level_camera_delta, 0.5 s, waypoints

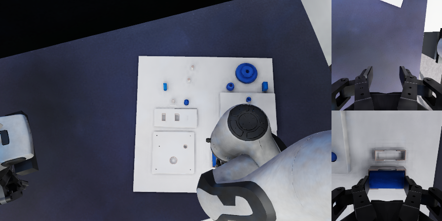R 139 945 160, -1 100 0, -2 0 -100, 55. L -273 686 85, 2 100 -3, 30 -3 -95, 44. Camera 990, 0 96 28, 100 0 0

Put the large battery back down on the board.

R519456498500499500460 L500500500500500500501
